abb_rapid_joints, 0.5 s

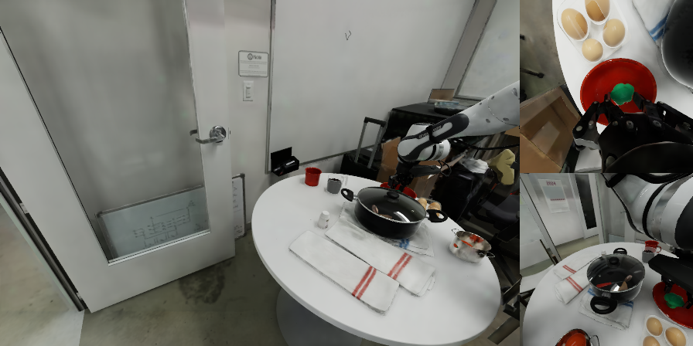R joints -24 79 -6 -59 9 138 -12, 648 -347 52, 0 1 -100, 35 94 1, 51. Camera 344 731 605, 71 -53 -47, -59 -81 3
MoveAbsJ [-24.0,78.6,-6.4,-59.5,9.5,137.8,-12.0], vmax, fine, tool0;
g_MoveTo 51.5;

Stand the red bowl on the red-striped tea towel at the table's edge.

MoveAbsJ [-23.9,78.7,-7.0,-58.4,10.1,136.7,-12.0], vmax, fine, tool0;
g_MoveTo 67.9;
